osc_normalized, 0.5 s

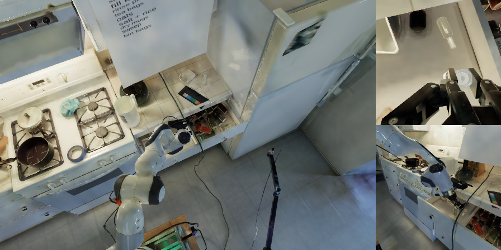R 594 -508 -51, 47 -14 -87, -24 -97 2, 22. Camera -61 -250 1436, 42 -20 -89, -43 -90 0

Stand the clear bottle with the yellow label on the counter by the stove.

[0.126, 0.137, 0.742, -0.007, 0.004, 0.070, 1.00]
